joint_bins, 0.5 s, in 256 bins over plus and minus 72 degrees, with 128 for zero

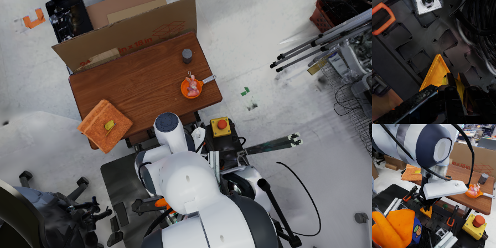R joints 9 -4 -12 -170 -2 153 -57, 255 -8 53, -23 2 -97, -81 55 20, 9. Camera 186 -17 1154, 16 -6 -99, -33 -94 0

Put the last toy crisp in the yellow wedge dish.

129 128 127 128 128 128 128 0
